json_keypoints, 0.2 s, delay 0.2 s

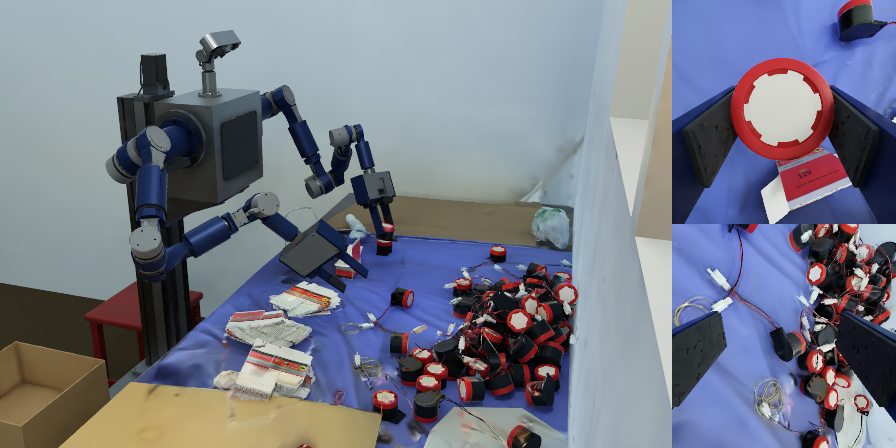R 499 -225 163, 67 35 -66, 73 -17 66, 77. L 472 170 154, 37 -26 -89, -29 -95 15, 51. Camera 982 -1680 868, -32 88 -34, 94 34 0
{"right": {"points": [418.6, -266.7, 241.3, 463.5, -216.7, 130.8, 534.4, -233.1, 194.5]}, "left": {"points": [427.0, 200.7, 260.9, 461.4, 136.6, 159.1, 481.8, 203.5, 148.5]}}

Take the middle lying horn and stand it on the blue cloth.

{"right": {"points": [479.6, -369.8, 220.6, 512.7, -295.1, 120.1, 588.6, -345.2, 155.2]}, "left": {"points": [420.6, 302.8, 208.5, 441.9, 238.1, 104.6, 484.2, 286.7, 103.0]}}
